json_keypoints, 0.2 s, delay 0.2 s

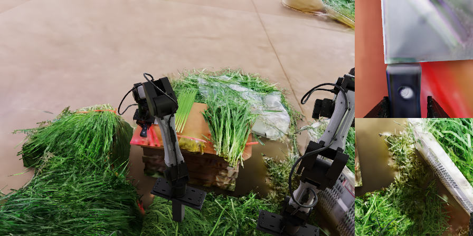R 273 -258 315, 49 -1 -87, -2 -100 1, 94. L 291 495 19, 14 10 -98, 18 -98 -8, 29. Camera -621 -27 976, 70 27 -65, 36 -93 0
{"right": {"points": [214.1, -256.4, 419.3, 273.9, -201.0, 314.4, 272.1, -315.0, 315.2]}, "left": {"points": [273.3, 482.2, 137.1, 295.0, 470.6, 17.1, 286.0, 519.0, 20.9]}}

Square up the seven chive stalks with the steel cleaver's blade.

{"right": {"points": [214.0, -256.3, 419.4, 273.8, -201.0, 314.5, 272.0, -315.0, 315.2]}, "left": {"points": [272.7, 482.2, 136.6, 290.7, 485.7, 17.5, 287.1, 505.3, 19.2]}}
